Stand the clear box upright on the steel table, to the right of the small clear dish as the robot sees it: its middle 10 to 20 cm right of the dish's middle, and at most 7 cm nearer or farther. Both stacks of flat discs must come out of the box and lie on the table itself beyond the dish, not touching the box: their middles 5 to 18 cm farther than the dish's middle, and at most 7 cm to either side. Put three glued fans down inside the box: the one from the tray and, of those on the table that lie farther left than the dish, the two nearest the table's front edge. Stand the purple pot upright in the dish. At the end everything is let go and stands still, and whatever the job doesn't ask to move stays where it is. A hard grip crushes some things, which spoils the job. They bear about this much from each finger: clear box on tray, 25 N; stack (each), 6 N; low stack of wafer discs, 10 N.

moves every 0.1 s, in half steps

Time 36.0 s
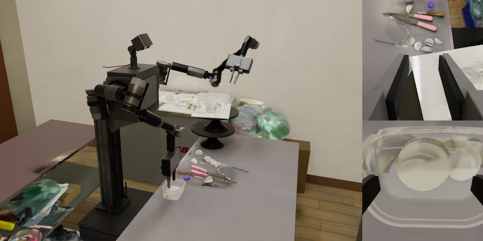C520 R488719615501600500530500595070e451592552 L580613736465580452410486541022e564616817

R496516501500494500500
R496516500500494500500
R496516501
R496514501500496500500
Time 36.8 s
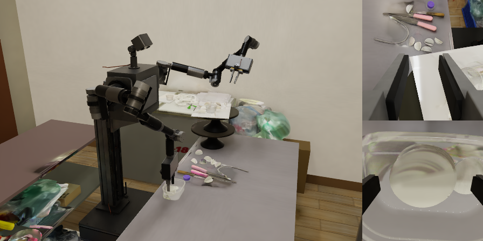C520 R488725615501600500525500597070e453595553 L580613736465580452410486541022e564616817

R497510499e509498507
R500508500e509496507
R500506500
R500506500
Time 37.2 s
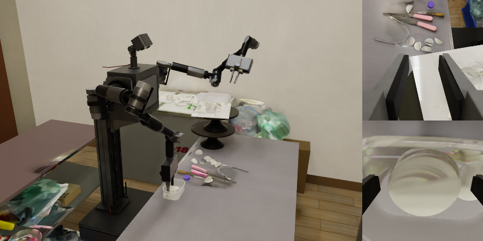C520 R487727615501600500525500597070e454596554 L580613736465580452410486541022e564616817

R500506500
R500506500
R500506500
R500506500
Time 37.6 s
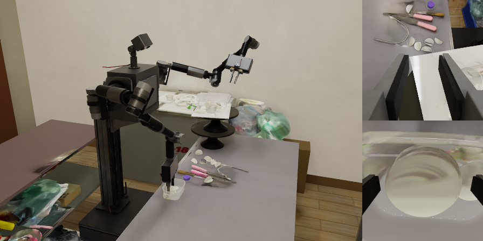C520 R488727615501600500525500597070e455596554 L580613736465580452410486541022e564616817

R498506501
R500504500
R500502500
R500504500
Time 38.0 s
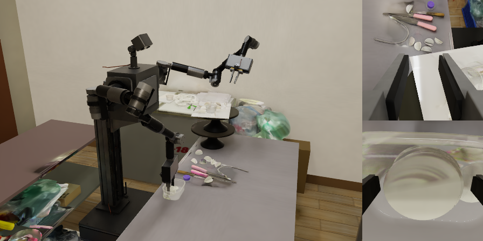C520 R488728615501600500525500597070e455597554 L580613736465580452410486541022e564616817

R500506500
R499506498
R498504501
R500504500e509496507
